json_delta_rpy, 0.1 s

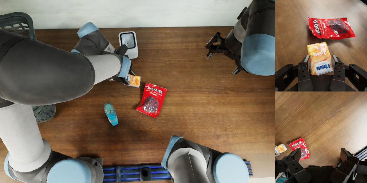R 332 -246 340, 1 -1 -100, -64 -77 0, 85. L 425 60 60, -38 -56 -73, -87 48 9, 44. Camera 19 57 894, 37 -4 -93, -4 -100 2

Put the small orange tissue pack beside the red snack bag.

{"left": {"position": {"x": -0.2, "y": 0.1, "z": -5.4}, "grip": 0.07}}
